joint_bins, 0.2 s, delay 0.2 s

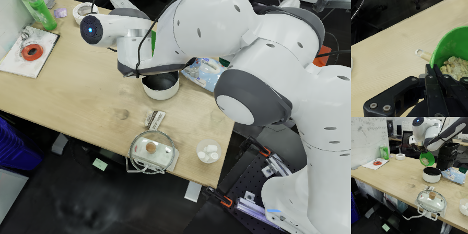R joints 9 39 -9 -87 -51 136 -52, 793 -80 219, 37 -61 -70, -92 -11 -38, 4. Camera 212 314 865, 30 -33 -90, -75 -67 -1

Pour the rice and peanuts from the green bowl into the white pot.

128 128 128 128 128 128 128 1
